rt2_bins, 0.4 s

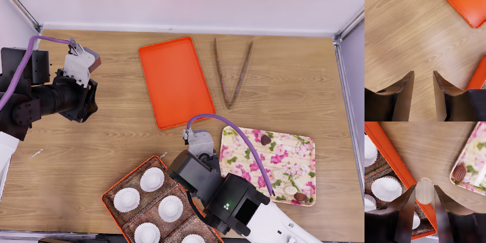R 211 -45 124, 40 12 -91, 24 -97 -2, 27. L 381 244 197, 50 -28 -82, -49 -87 -1, 29. Camera 171 3 752, 29 1 -96, 3 -100 0

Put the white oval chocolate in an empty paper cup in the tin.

0 115 173 127 127 128 176 189 128 128 128 128 128 128 173
